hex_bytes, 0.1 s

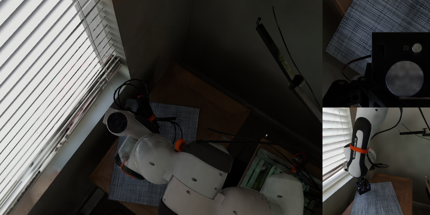R -102 1377 326, 12 97 21, 39 15 -91, 76. Camera 1474, 0 96 28, 100 0 0

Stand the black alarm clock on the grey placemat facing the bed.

7D58E47EF7B88198DC96E
